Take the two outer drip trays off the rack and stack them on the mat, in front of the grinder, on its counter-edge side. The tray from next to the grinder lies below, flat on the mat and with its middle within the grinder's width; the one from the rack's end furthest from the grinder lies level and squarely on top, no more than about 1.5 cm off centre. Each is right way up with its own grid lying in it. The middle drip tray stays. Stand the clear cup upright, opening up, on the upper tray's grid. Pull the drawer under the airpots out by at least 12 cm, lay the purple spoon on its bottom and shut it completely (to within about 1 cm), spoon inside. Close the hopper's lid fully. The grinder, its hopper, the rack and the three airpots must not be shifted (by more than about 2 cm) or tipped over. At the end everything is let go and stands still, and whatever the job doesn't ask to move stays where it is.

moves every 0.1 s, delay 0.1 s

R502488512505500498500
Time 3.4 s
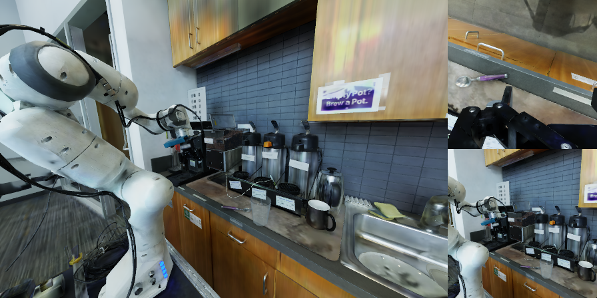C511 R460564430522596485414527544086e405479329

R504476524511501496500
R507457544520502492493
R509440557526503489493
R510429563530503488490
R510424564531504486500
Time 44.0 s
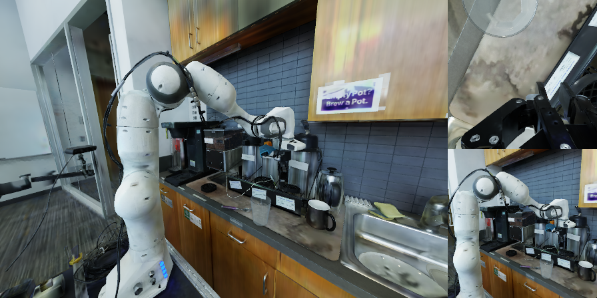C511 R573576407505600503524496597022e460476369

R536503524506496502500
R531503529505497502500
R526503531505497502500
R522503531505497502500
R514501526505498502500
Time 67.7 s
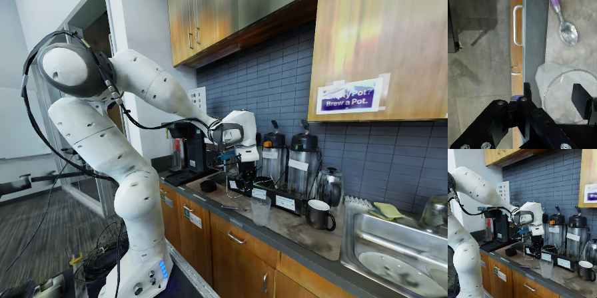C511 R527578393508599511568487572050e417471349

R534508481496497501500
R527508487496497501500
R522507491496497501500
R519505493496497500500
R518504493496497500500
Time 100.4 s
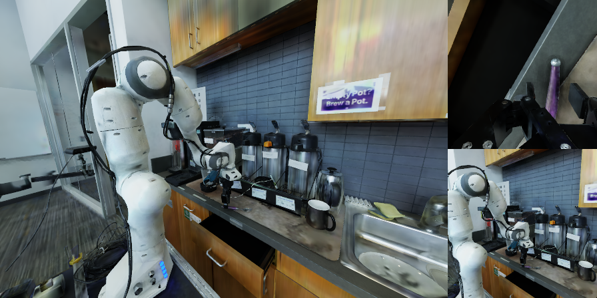C511 R502614424499600501525500597044e440470364

R505517505
R505516505
R505515504
R506515504
R506515504
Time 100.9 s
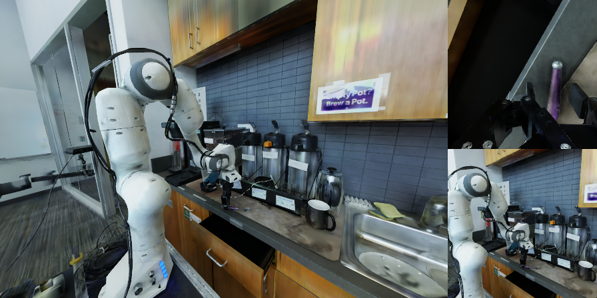C511 R502616424499600500525500597044e442471366

R506515504
R505516504
R505516504
R505516504
R505516504
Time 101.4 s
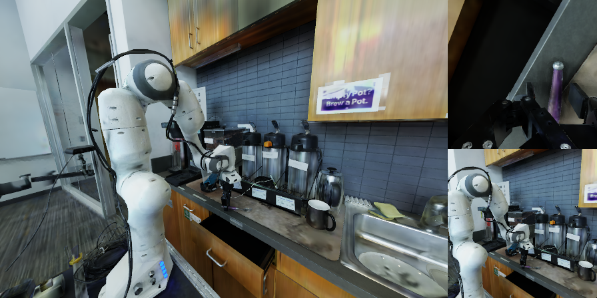C511 R503617424499600500525500597044e443471367

R505515504
R505514504
R505513504
R505512504
R505511504
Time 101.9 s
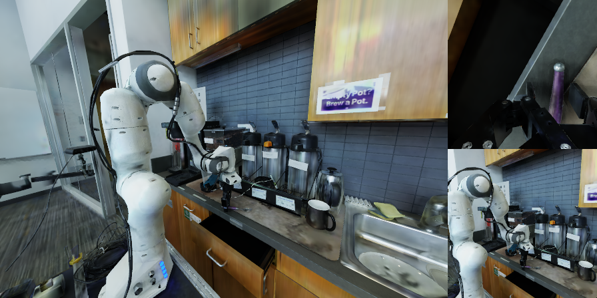C511 R502618424499600500526500597044e443471368

R505511504
R504511503
R500500500500500500500
hold
hold
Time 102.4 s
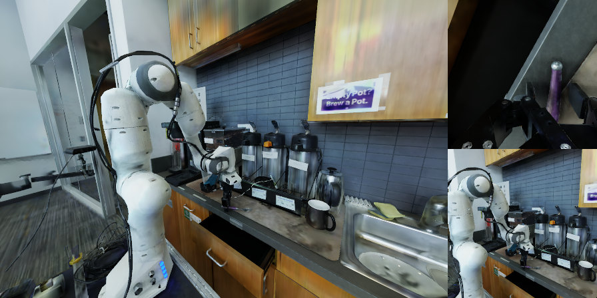C511 R503619425500600501526499597044e444471368

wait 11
R500500500500500500460
R500500500500500500460
R500500500500500500460
R499502497499500501473
R499502496499500501487
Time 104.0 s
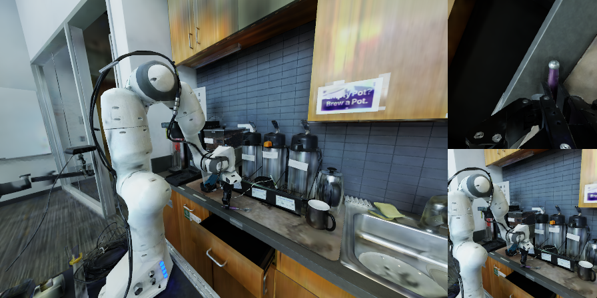C511 R503618426501600502525498597013e443471368

R499502496499500501487
R499502496499500501488
R499502496
R499502496
R499502497
R499502497
R499502497
R499502497
R499502497
R499502497
R499502497
R499502497
R499502497
R499502497
R497489494
R494475490
R494469479499503500490
R497464470500506499490
R503473454501512498490
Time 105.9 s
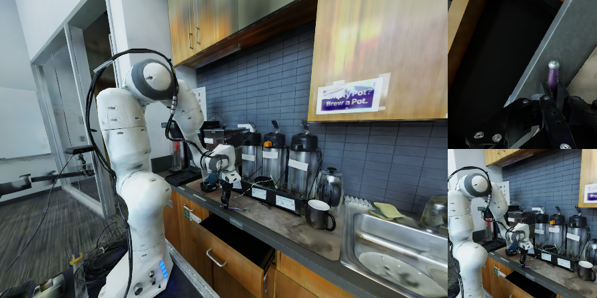C511 R501615423497600500527500596012e441470364

R507485441500517497490
R510496432499519497490
R511503430498520497490
R511505437499519497490
R513504443499519496490
